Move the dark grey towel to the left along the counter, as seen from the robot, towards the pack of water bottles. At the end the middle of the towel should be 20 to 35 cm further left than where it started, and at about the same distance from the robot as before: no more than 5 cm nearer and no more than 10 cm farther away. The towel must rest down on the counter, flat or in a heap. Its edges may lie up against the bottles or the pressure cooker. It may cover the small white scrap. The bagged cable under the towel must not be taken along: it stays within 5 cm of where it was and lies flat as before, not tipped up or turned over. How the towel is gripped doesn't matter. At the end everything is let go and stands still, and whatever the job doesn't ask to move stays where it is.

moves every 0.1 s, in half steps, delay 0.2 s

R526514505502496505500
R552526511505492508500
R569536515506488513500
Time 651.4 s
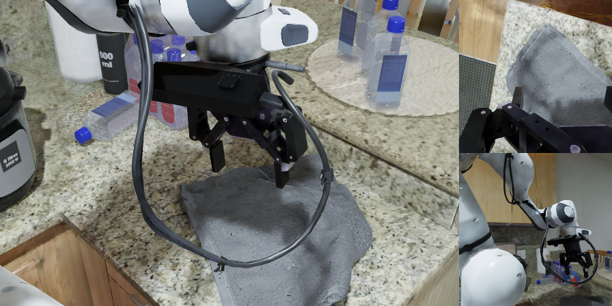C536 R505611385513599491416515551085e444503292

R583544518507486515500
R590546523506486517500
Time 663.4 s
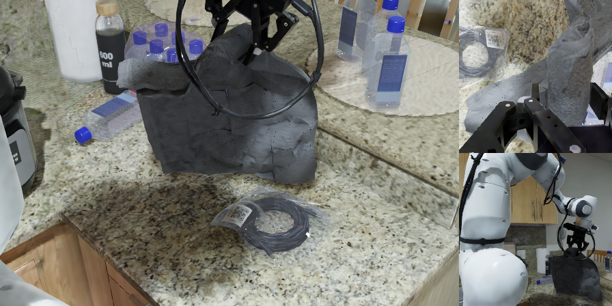C536 R498592442470594516421465550053e465504325

R444466564505530498490
R454470553505524498490
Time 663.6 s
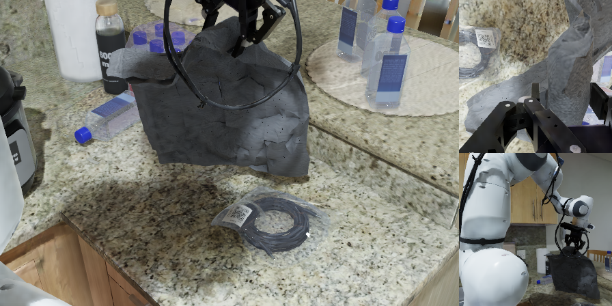C536 R494590445471594518424466555053e464504326

R451474557503524497490
R454480560501526496490
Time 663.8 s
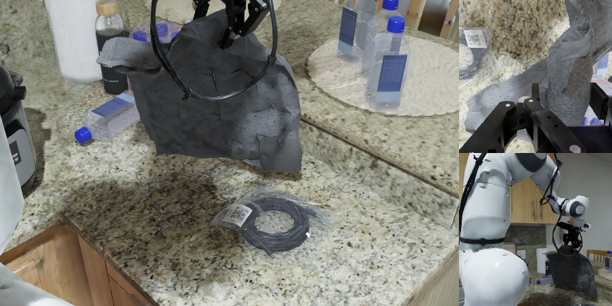C536 R490589449472594521428465560053e464504326

R451482567501530496490
R444488575503522499490
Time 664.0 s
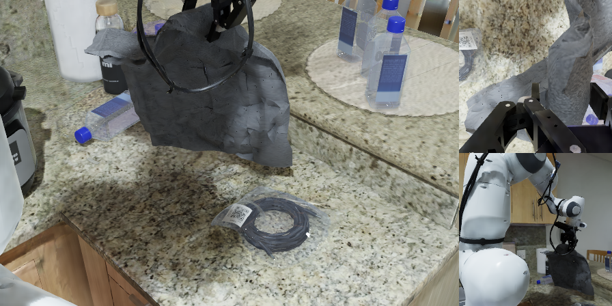C536 R486587453474594522431466564053e463504327

R440492580503514499490
R454494566503508499490
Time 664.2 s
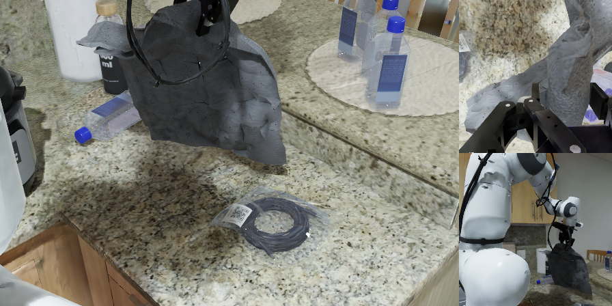C536 R481587457476594523435466568053e462504328

R461500564503506499490
R464504563
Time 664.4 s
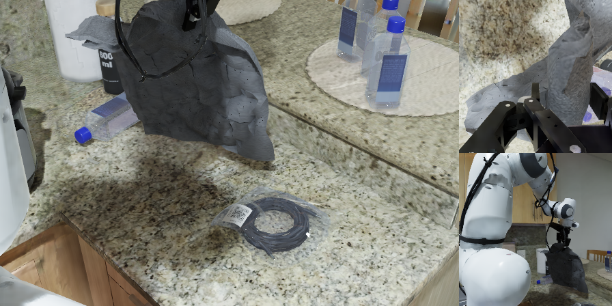C536 R476587462477594524437467570053e462505331

R468514556
R473520550
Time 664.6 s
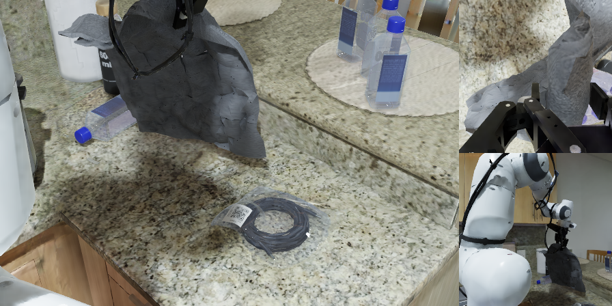C536 R472588466477594524438467571053e463506334

R484530526
R493534506
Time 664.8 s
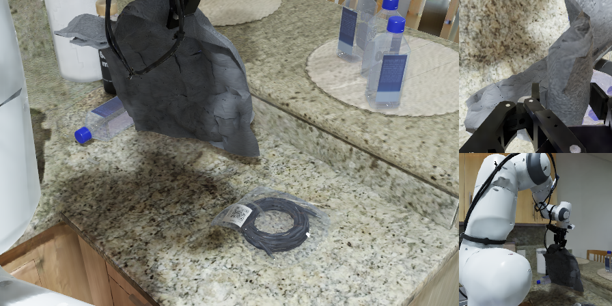C536 R470590469477594524438467571053e463507337

R498538476
R499540451
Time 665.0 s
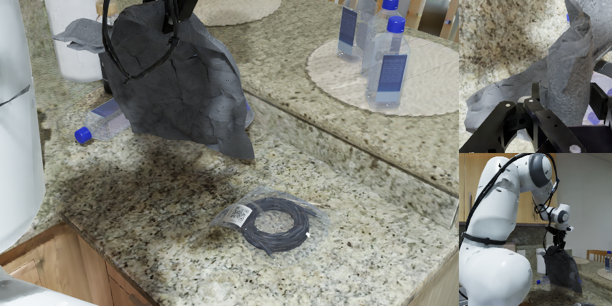C536 R468594471477594524438467571053e463508339

R494544425
R492546407
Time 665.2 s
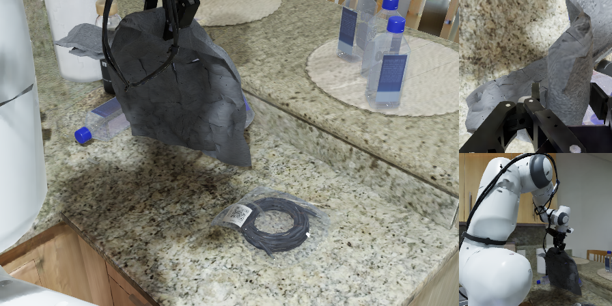C536 R468597471478594524438467572053e464509339

R489536408
R491536405506500502490
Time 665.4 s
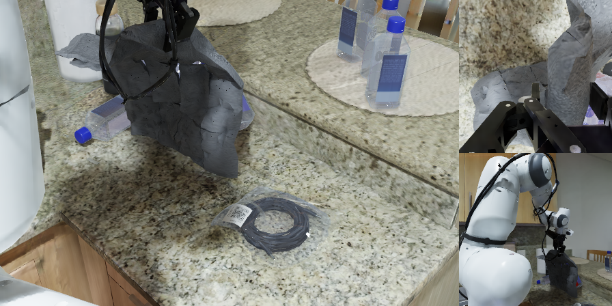C536 R468601467478595523439468572053e463508338

R491540403506500500490
R493546397506500500490
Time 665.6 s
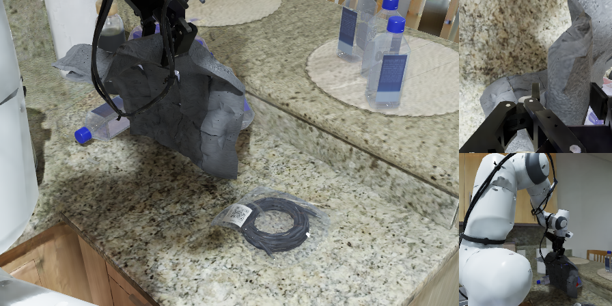C536 R467605462478595523439468572053e462506334

R497534418
R498538418
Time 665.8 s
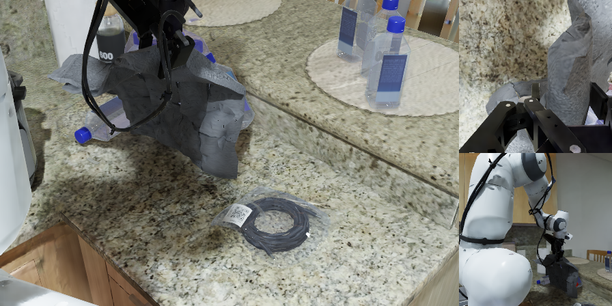C536 R466608457478595523439468572053e460505331

R498542420
R498552414
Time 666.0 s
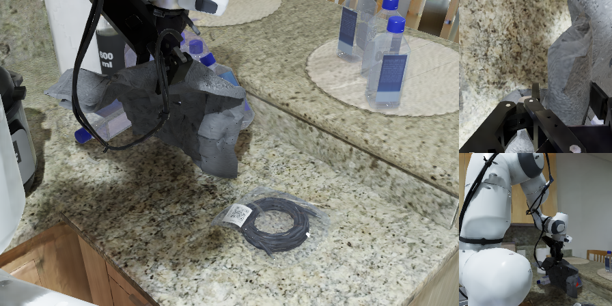C536 R466612451478595523439468572053e459504328

R501542428
R502546430
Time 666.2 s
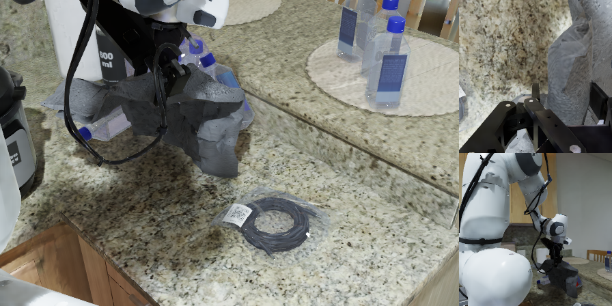C536 R465615447477595523439467572052e459504326

R502550432506500500490
R501560430507500498490
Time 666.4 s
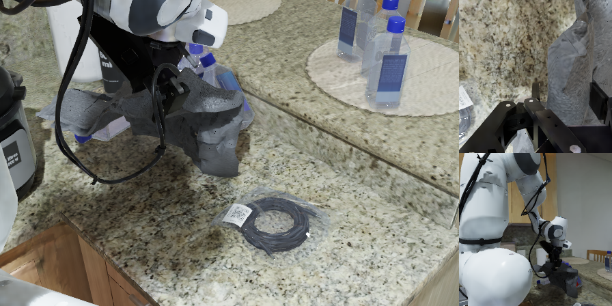C536 R465620443477595523439468572052e458503325

R503546441505500498490
R503552446505500498490
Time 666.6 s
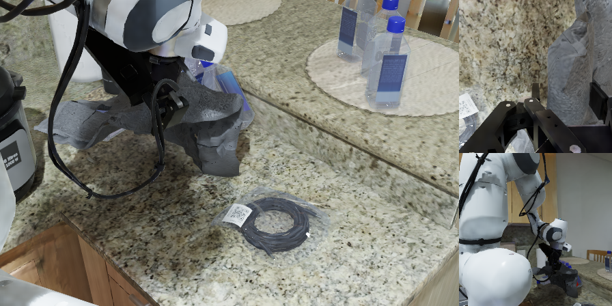C536 R464625438476594523439467572052e458503324

R502558449507502498490
R502568449507502498490
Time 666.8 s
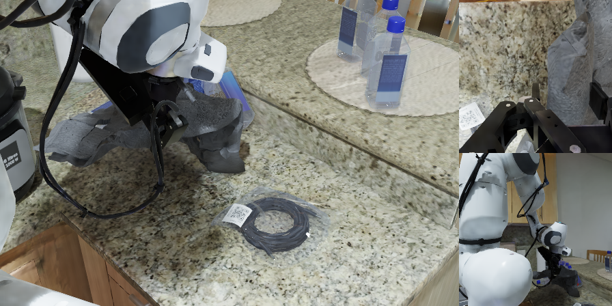C536 R464630434477595523438468572052e457503324

R505556459505500498490
R504564465
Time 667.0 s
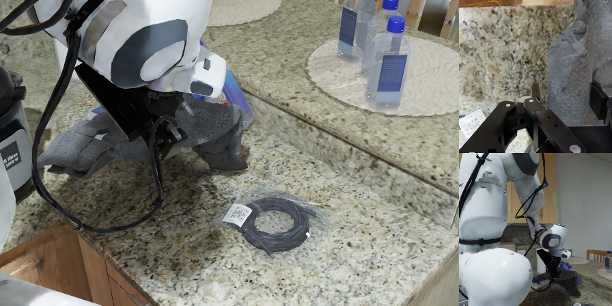C536 R464633431477594524439467572052e457503324

R503570474
R502576477505500498490
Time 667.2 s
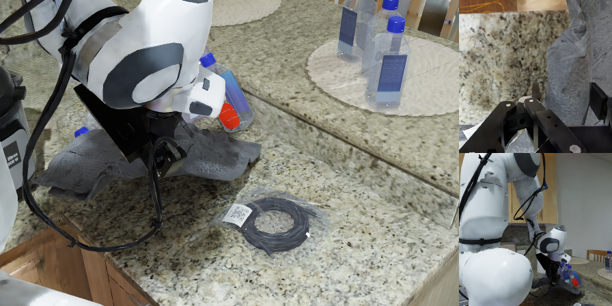C536 R464638428477594523439467572052e458503326

R503566480
R503560486
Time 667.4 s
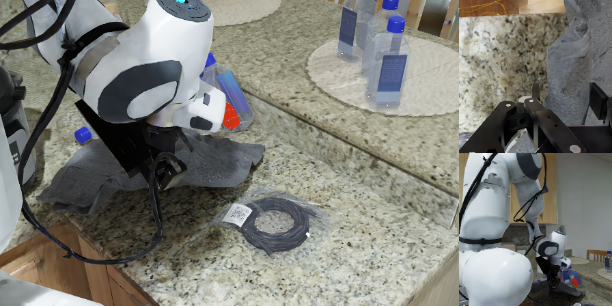C536 R464643426477594524439467572052e458504328

R505550491
R504542495505500498490
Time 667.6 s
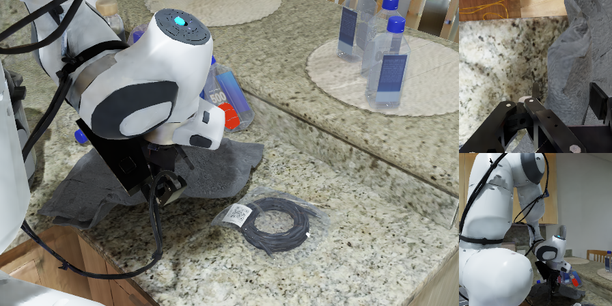C536 R463650424477594523439467572052e460506333

R504536500505500498490
R504528501505500498490
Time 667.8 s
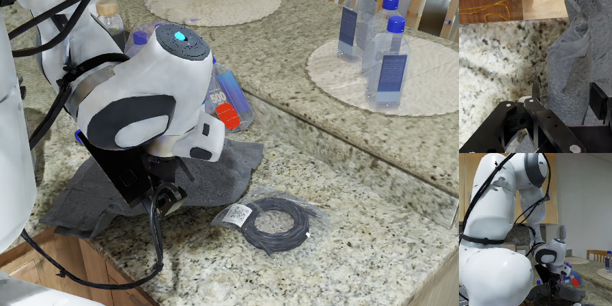C536 R463653423477594523439467572052e460507336

R505522504505500498490
R507518505505500498490
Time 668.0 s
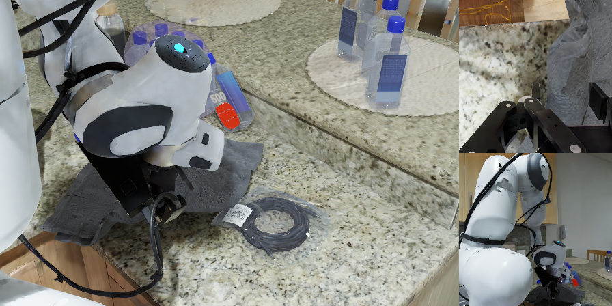C536 R463656423477594523439467572052e461508338

R507516505
R509514505
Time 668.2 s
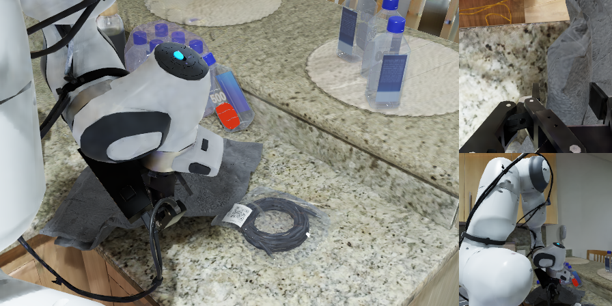C536 R463659422477594523439467572052e461509340

R509514503
R509508503
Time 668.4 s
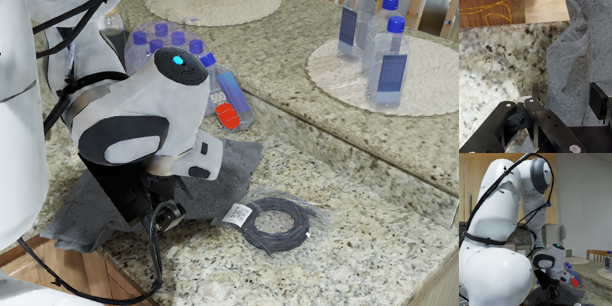C536 R463660422477594523439467572052e462509342

R509504503
R509498503
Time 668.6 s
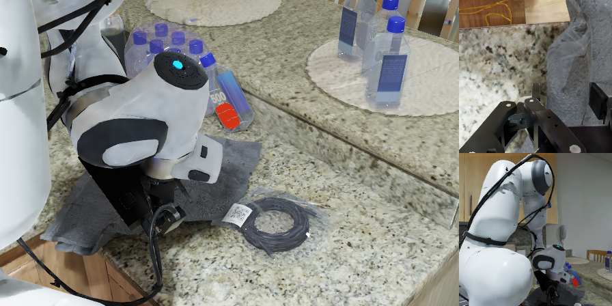C536 R463662422477594523439467572052e462510343

R509494503
R509492503
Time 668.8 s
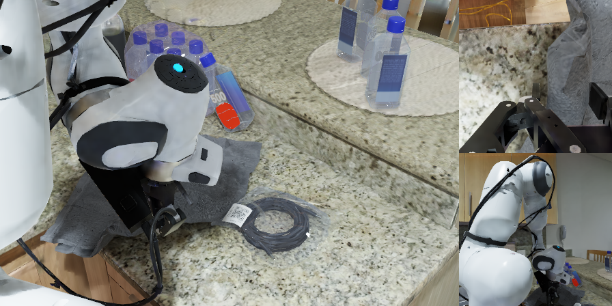C536 R463663422477594523439467572052e462511344

R509492503
R509494503
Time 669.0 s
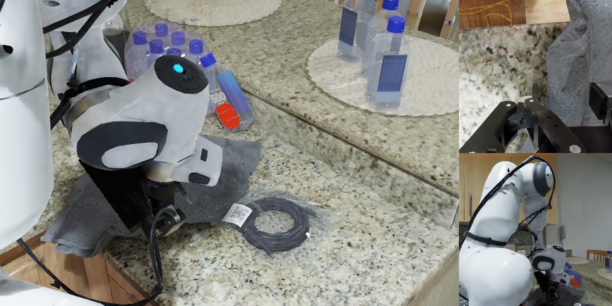C536 R463662423477594524439467572052e463511344

R508494501
R504496500
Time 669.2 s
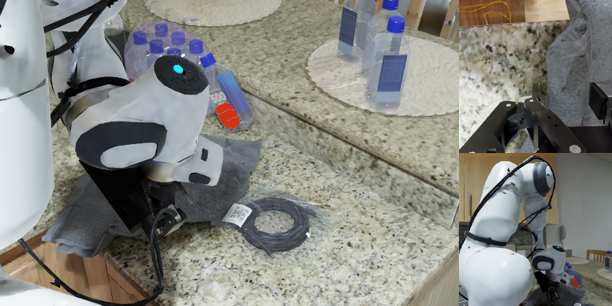C536 R463662423477594525439467572052e463511344

R502496501
hold
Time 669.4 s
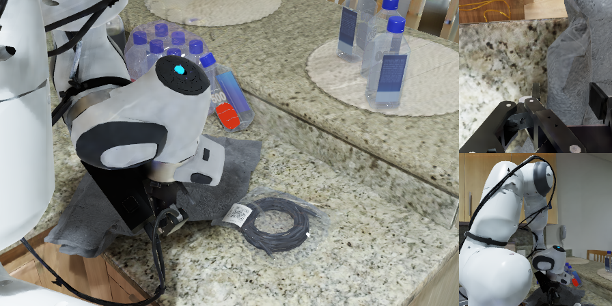C536 R464662423478594525439466571052e463511344

hold
hold
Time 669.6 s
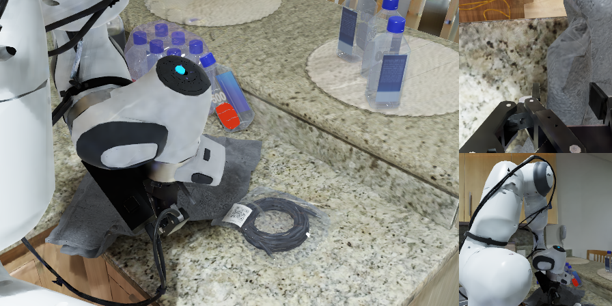C536 R464662423478594526439466571052e463511344

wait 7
R497500497
R497500497
R497500497
R497500497
R497500497
R497500497
R500494496499500502534
R500488494499500502534
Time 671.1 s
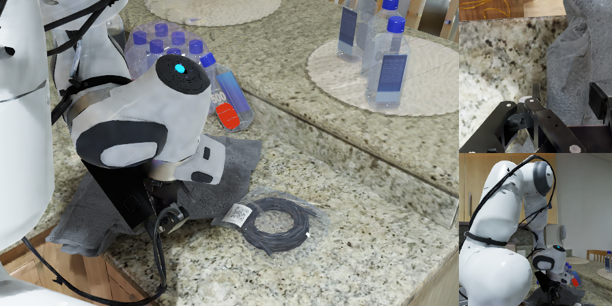C536 R464662423478594526439466571052e463511343

R503474491499500502534
R504464489499500502526
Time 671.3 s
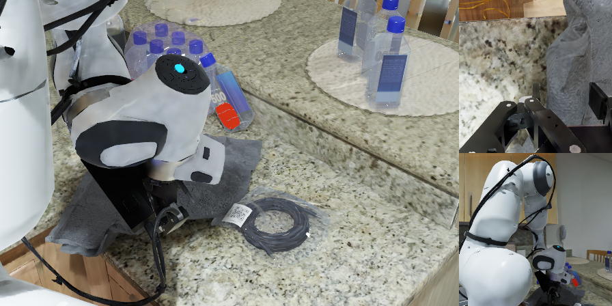C536 R464661423478594526439466571059e463510343

R508448484499498502518
R512438479497498501510
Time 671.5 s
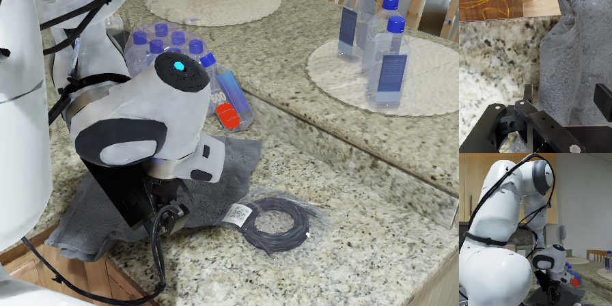C536 R464660424478594526439466571071e462510342

R516422474
R518412470
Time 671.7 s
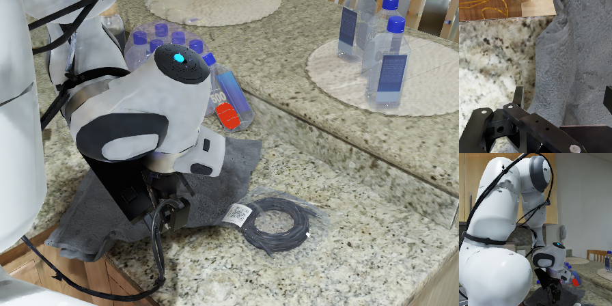C536 R464656423478594527439465571085e461508338

R519396466
R522386463
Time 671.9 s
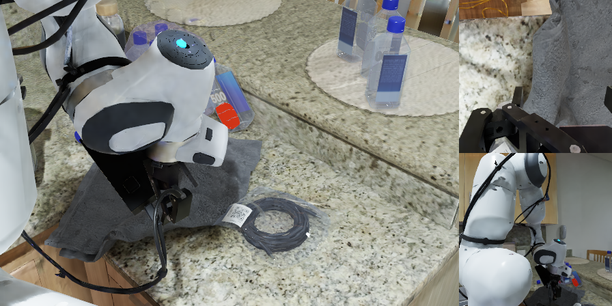C536 R465651423478594526439465571085e460506333

R525374460
R529370457
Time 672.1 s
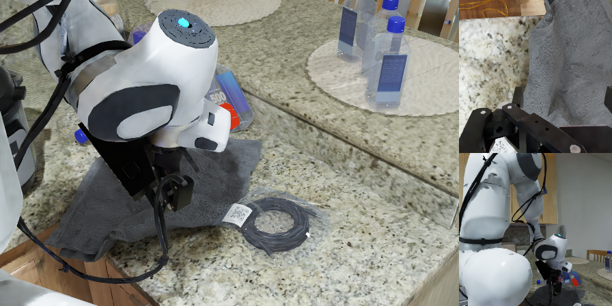C536 R466644422477594526439465571085e457503325

R524406464
R518446470
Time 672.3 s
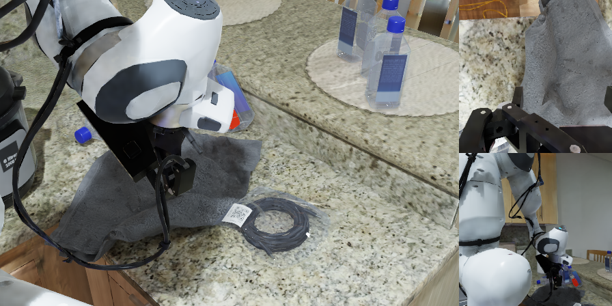C536 R468632420477594526439465571085e454502314

R512484479
R510504485
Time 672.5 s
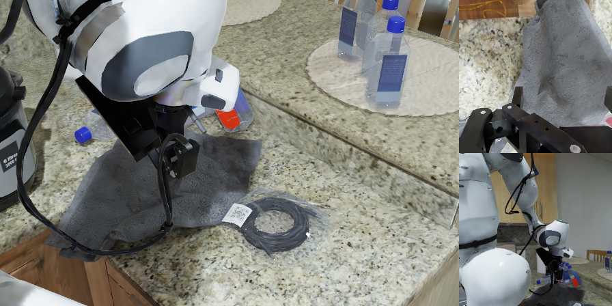C536 R469626419477593527439464571085e452501308

R511510489
R511508493
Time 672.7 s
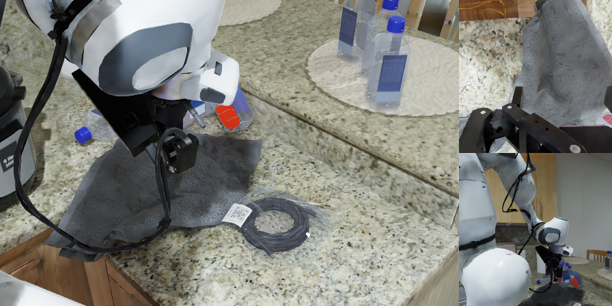C536 R468624417477593528439464571085e450501305

R510506497
R508504501
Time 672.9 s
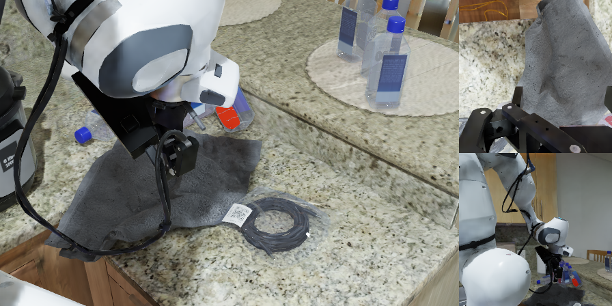C536 R469625416478594526439465571085e450501305

R505504504
R502502505
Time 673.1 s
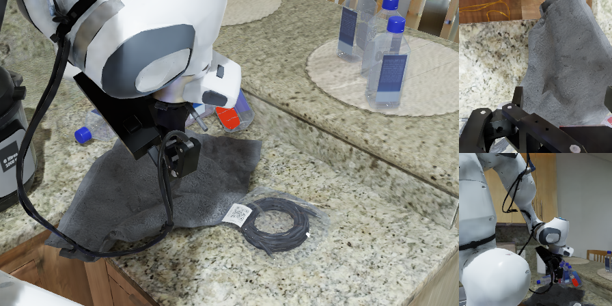C536 R470625416478594526439466571085e450501305

R500500506
R499498508
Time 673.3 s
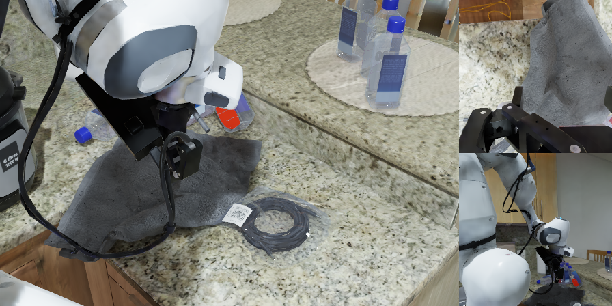C536 R470625415478594525439466571085e450501305

R500498506
R499498504
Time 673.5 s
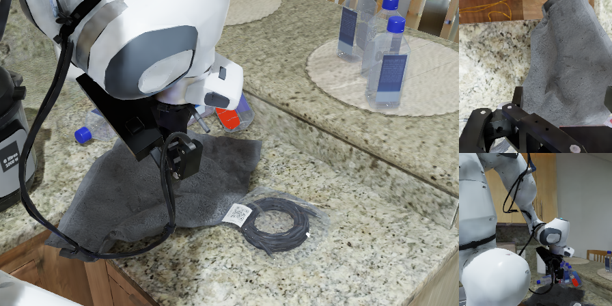C536 R470625416478594525439466571085e451501306

hold
hold
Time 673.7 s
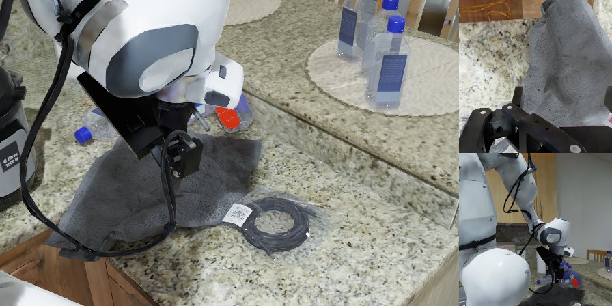C536 R470625416477594525439466571085e451501306

hold
hold
